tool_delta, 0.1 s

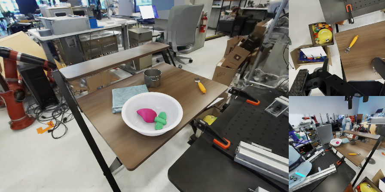R 362 -59 556, 8 100 2, -89 8 -46, 87. Camera 397, -2 59 81, 100 3 0

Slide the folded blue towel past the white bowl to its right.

R492519511500500499500
